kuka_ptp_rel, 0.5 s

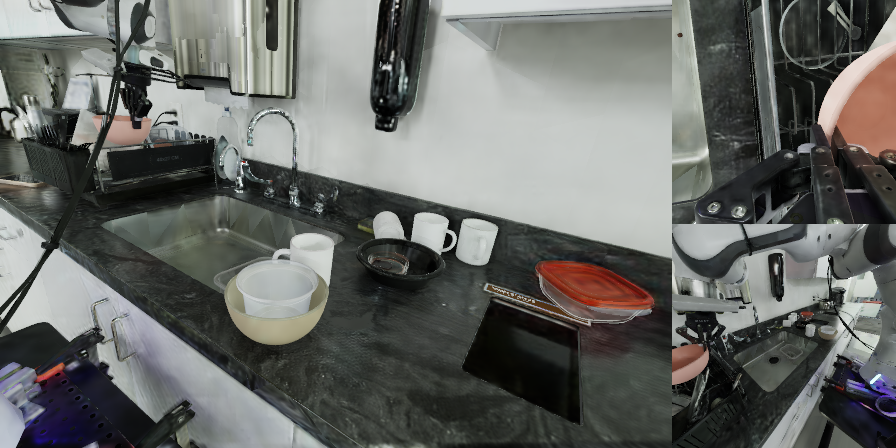R joints 28 37 21 -70 -2 116 46, 541 554 368, 0 24 -97, 3 97 24, 5. Camera 16 -461 490, 80 48 -36, 54 -84 8

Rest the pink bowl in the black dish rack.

PTP_REL {A1 -0.06, A2 0.36, A3 -0.22, A4 -1.65, A5 0.05, A6 1.99, A7 -0.25}
GRIP(0.0)
